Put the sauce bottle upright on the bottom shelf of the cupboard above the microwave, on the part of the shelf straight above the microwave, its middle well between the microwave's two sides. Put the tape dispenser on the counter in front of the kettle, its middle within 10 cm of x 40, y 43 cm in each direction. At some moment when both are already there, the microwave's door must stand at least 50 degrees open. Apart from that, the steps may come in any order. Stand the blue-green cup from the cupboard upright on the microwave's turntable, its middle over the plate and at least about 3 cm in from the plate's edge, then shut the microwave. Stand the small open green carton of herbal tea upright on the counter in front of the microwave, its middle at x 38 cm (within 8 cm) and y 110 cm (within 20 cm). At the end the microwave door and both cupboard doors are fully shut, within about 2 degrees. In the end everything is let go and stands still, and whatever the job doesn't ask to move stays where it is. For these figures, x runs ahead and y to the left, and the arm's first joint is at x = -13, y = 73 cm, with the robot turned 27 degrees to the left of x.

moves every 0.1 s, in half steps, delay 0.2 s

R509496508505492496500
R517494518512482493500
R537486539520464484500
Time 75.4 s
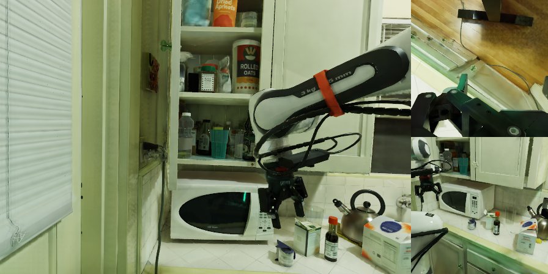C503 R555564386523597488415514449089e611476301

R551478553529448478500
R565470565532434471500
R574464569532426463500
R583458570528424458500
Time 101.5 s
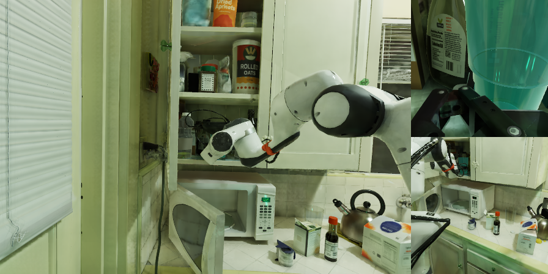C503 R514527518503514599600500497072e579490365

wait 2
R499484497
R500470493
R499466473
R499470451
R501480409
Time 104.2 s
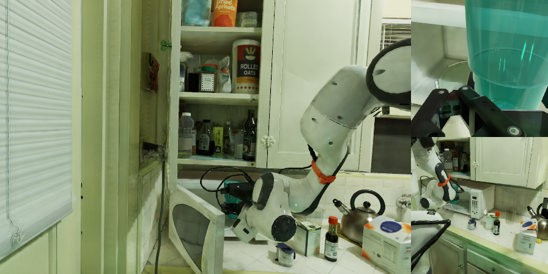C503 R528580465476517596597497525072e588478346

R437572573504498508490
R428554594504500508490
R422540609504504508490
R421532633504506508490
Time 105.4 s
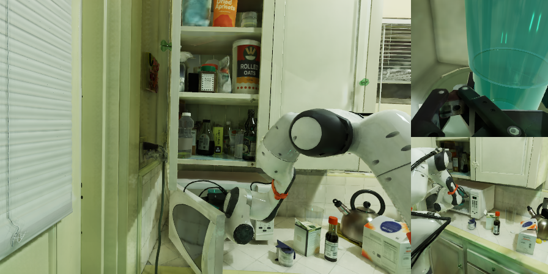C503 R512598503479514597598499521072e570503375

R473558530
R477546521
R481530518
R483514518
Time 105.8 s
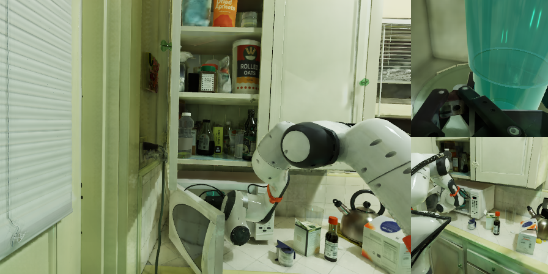C503 R511604508479515597598498521072e568509379

R485506519
R485504519e480520501
R487506516e478520500
R489508509499500504517
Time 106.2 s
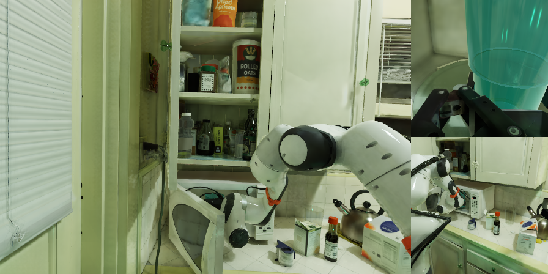C503 R510605509479514597598498521072e566511380

R492510504499500502517
R499506502497500501517
R504502501497500501510
R507500500
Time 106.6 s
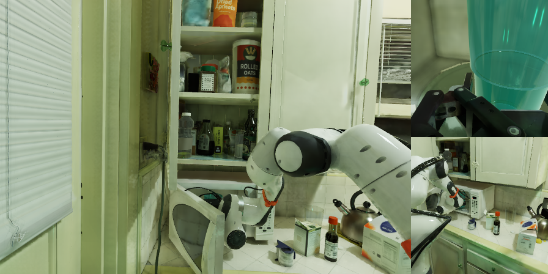C503 R508606510479513597598500522083e564513380

R506498499
R502498497
R501498496
R501498496
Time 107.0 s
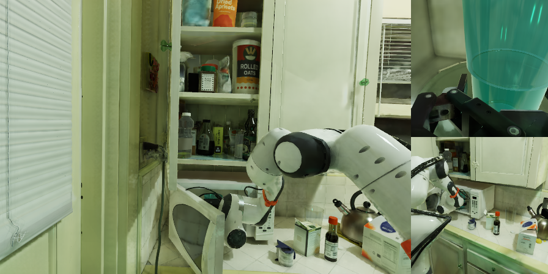C503 R508607511479514597598500521089e564514380

R501498496
R501496496
R501496496
R501496496
R501498496
R501498496
R501496496
R501498496
R501498496
R501498496
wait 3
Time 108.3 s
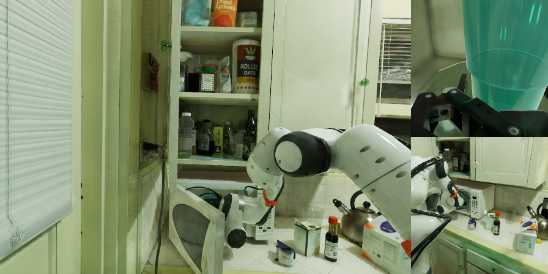C503 R509606510479514597598500521089e564513380

hold
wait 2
R504498479
R509498458
R518492418
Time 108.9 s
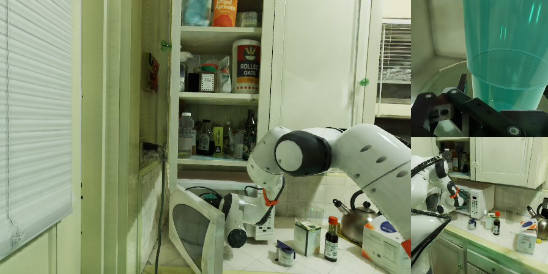C503 R509607510479515597598500521089e564512379

R525484387
R540476364504502501500
R554468351503504502500
R582462362502510501500
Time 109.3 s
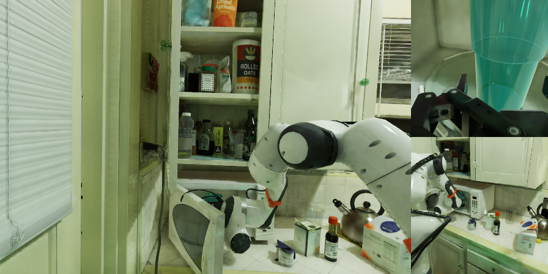C503 R510608497478516596597499522089e566506374

R605456378499516502500
R640450398496526499500
R661446413494532501500
R676442423494536498500
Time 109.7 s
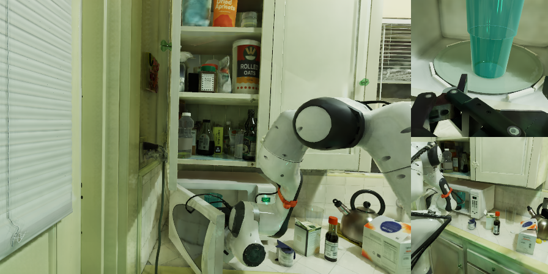C503 R519606480481518596598500520089e570495365

R683442427492538497500
R684442433492542497464
R685442436491544496464
R682444439488548497468
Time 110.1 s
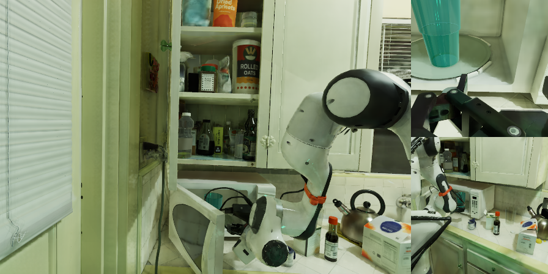C503 R543601468496524597600502504087e580484355

R680446442485550497477
R678448446484550499486
R675448446484550502495
R677450447484550502500
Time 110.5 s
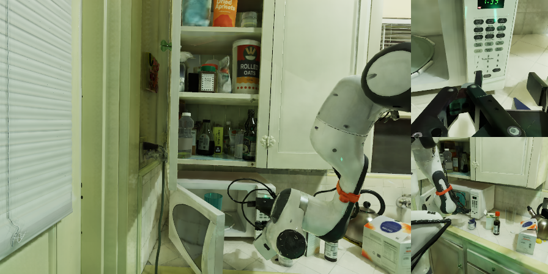C503 R569595459519529594598501480056e592477344

R677450447485548504500
R667454448485544504500
R658456451487542506500
R628462460488534504500
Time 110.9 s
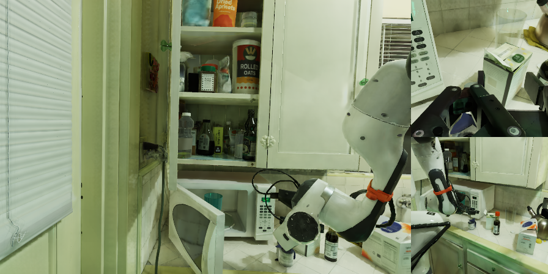C503 R595590451540536584590501457053e604474333

R599470470489526505500
R560478485493516503500
R535484494494510501500
R521488502496506499500
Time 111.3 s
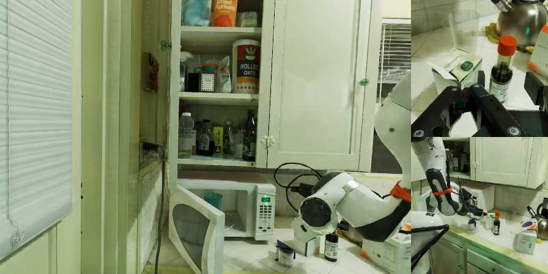C503 R613586444552541575582501442053e612473323

R516492506494504498500
R514492507494504498500
R513490509496504499500
R512490511
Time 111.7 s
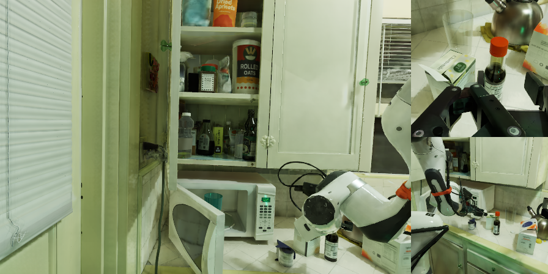C503 R614586443553541574581501442053e613473321

R509490511
R506494509
R501498506
hold
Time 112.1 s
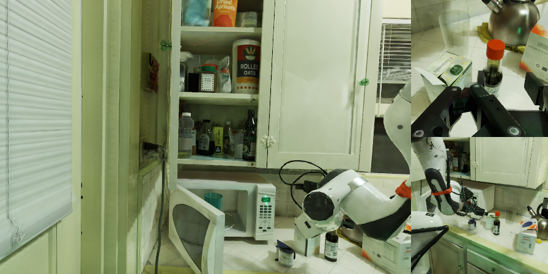C503 R616584444554542573580500440053e614473321

hold
hold
hold
hold
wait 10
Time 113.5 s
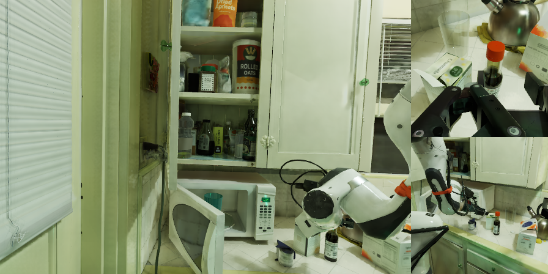C503 R616584444554542573580500440053e614473321

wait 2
R510510521
R522520539
R542538567
R562552592
R568556593
R564556588
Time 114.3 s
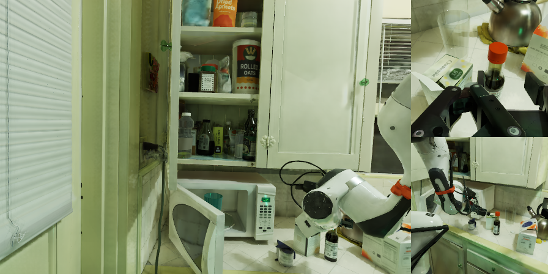C503 R618586449554542573580500440053e611473326

R552550578
R544542570
R536532555
R531524540
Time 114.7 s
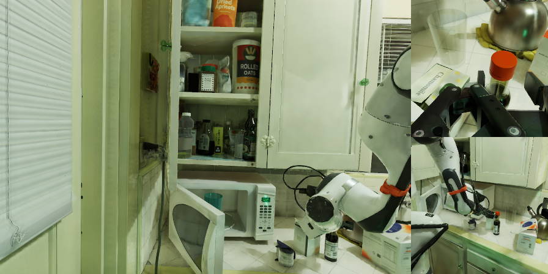C503 R627593459555542572580499440053e605475340

R522514524
R514506514
R511502509502498501495
R508498506502498501495
